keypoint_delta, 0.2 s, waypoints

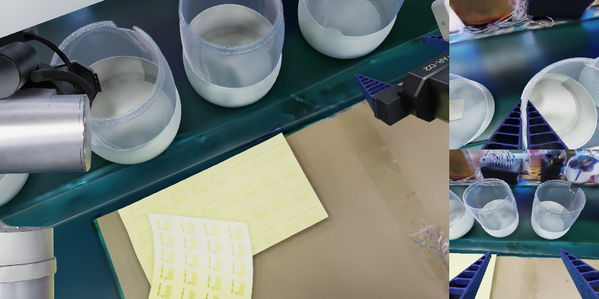R 209 545 337, -42 59 69, 86 0 51, 103. L -223 604 339, -18 74 65, 96 0 27, 7. Camera 774, 0 93 37, 100 0 0

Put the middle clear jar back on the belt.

L494508507492502496506502499
